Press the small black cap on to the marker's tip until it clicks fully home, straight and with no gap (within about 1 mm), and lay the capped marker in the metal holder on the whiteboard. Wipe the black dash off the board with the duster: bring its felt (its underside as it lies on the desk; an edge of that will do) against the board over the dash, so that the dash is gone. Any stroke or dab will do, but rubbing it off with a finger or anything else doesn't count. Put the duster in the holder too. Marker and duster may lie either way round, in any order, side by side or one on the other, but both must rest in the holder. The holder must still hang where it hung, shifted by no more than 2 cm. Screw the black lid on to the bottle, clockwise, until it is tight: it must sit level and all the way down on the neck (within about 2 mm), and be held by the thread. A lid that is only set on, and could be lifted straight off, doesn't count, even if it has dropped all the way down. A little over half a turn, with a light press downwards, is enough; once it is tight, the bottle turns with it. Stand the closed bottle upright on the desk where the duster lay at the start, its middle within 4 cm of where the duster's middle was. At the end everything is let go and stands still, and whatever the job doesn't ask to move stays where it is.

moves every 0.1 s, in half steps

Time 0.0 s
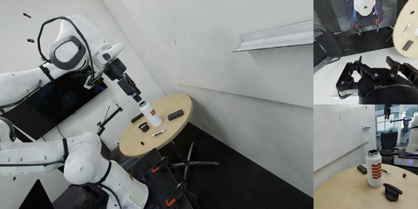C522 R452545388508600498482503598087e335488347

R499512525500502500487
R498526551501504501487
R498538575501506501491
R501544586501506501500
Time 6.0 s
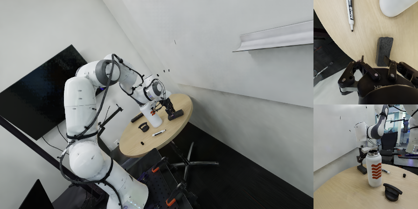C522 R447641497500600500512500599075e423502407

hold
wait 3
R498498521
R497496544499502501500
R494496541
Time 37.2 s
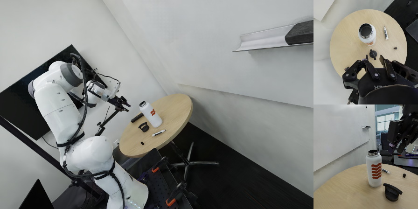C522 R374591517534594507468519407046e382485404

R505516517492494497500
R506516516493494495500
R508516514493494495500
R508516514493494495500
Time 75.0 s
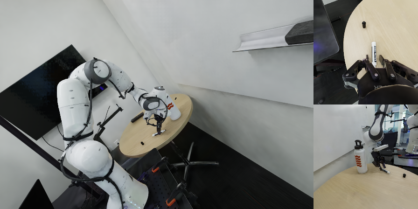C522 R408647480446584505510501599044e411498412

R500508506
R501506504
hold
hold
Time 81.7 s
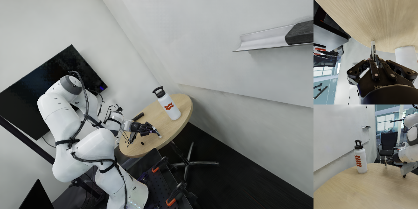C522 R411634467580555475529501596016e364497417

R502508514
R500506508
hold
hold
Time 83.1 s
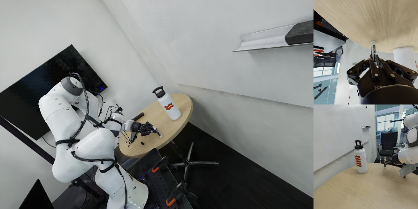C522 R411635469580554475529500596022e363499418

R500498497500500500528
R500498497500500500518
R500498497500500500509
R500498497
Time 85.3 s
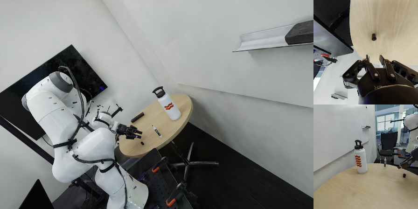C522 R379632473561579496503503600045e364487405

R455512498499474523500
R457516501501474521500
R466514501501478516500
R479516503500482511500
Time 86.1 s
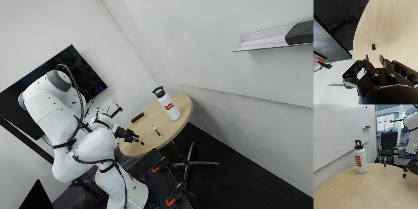C522 R371635473551586505490500599045e366486402

R497528508500492503500
R497530508499492501500
R498526510
R501524510
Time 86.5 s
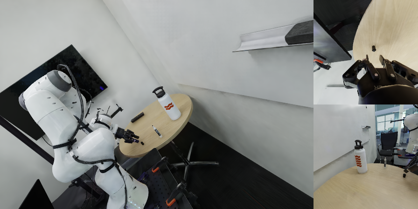C522 R370636472550587506488500599045e366486402

R500520511
R500518511
R501518513
R501518513
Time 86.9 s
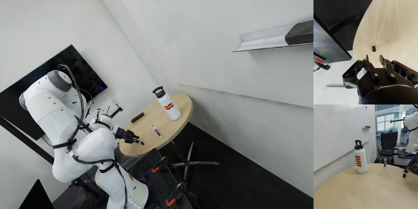C522 R370637472550587506487500599045e366486403

R500516511
R500512511
R498506510
R498502507
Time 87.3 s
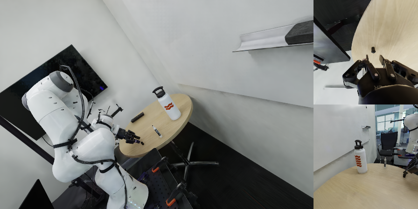C522 R371639473550587506486501599045e365487405

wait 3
R500498497
R500498497
R500498497
R502498496
R502498496
R502498496
R502498496
R502510496
R502522496
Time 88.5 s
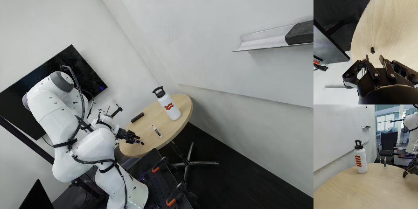C522 R370639474550586507486500599045e365488405

R502530496
R500528497
R500528500
R498526504
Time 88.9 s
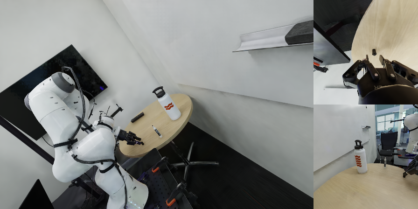C522 R371642472550586506486501599045e364489407

R500526506
R500526508
R501528510
R501526513
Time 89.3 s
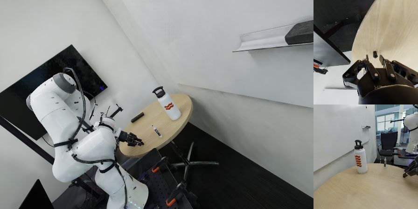C522 R371645472550586506486501599045e364490409

R501520513
R501514513
R502510511
R502508511
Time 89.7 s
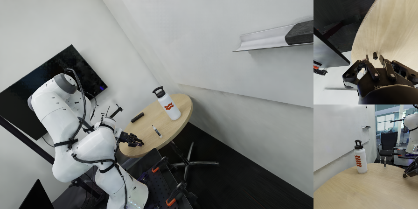C522 R370646472550586506486501599045e364491410

R502506511
R502506509
R501504507
R500504503
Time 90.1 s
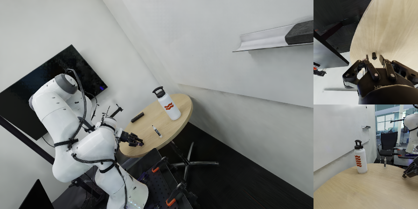C522 R371647473550587506486500599045e363492411

hold
hold
hold
hold
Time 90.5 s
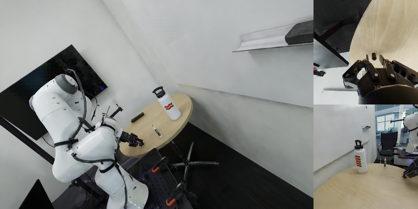C522 R371648473550587507486500599045e363492411

hold
hold
hold
R500498500500500500460
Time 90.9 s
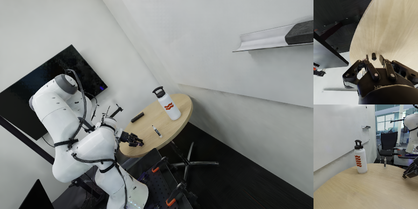C522 R371648473550587507486500599043e363492411

R500498500500500500460
R500498500500500500460
R500498500500500500469
R500498500500500500479
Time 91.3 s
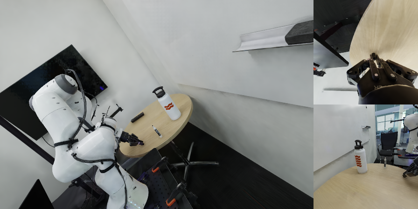C522 R371648473550586507486500599017e363492411

R500498500500500500484
R500498500500500500484
R500498500500500500484
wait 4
R501476499
R501454499
R519428496
R537408487
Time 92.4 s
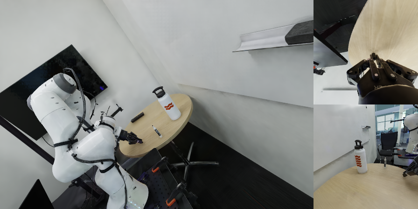C522 R371643476549586508485499599017e365490408

R573394476
R599390468
R609400462
R606410459
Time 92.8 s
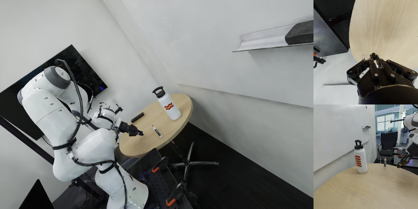C522 R384629476550586509486498599017e371482398

R594424460
R584434464
R579442465
R579446468
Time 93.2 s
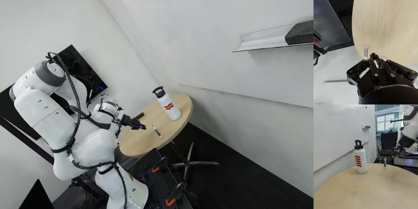C522 R396620473549587508486499599017e377478388

R573454470
R565460473
R553468475
R542476478
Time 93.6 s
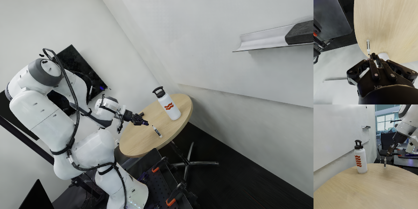C522 R405615472549587508487499599017e380476383

R533482480
R526492481
R523500484
R523506484
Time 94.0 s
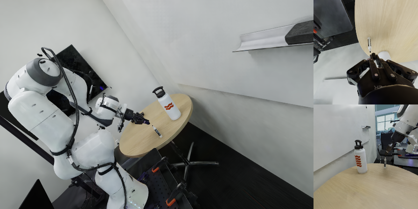C522 R408614471549587507487499599017e381476381

R523510487
R522512488
R519512491
R513512493
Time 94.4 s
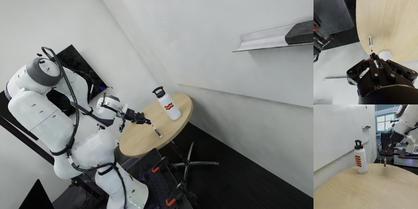C522 R410614470550586507487500599017e382476381

R509510495
R506510495
R504510496
R504510496
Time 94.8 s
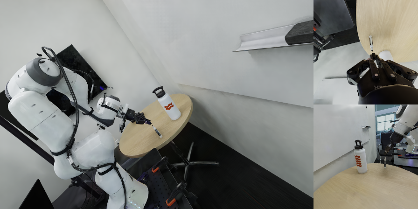C522 R411614469550586507486500599017e382476381

R506508497
R504506499
R503504500
hold
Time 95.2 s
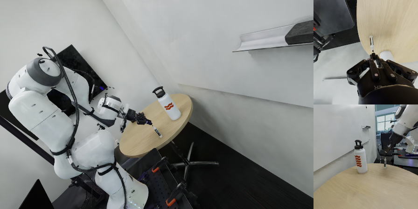C522 R411616469550587507486500599017e382476382

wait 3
R496504498
R494512497
R494520497
R494528497
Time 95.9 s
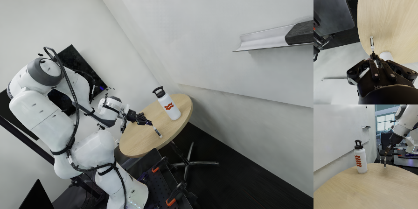C522 R411617469549587507485501599017e382476383

R496530498
R497530497
R499526499
R499524501503506500490
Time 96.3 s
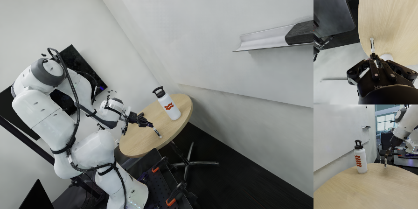C522 R411621468549587507484502599017e381477386

R500522503503506500490
R501520504503506500490
R501516507504504499490
R502510509504504499490
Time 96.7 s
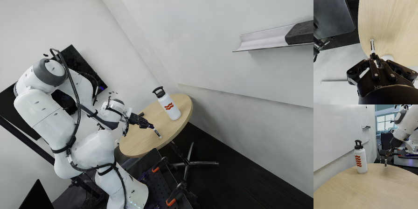C522 R410623468549587507484502599017e381478388

R501508507504506499490
R503508506503506500490
R503508506503506500490
R501508507
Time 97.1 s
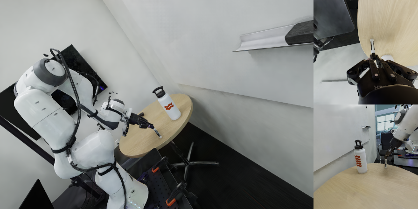C522 R411623468549587507485501599017e381478388

R500508506
R501506504
hold
hold
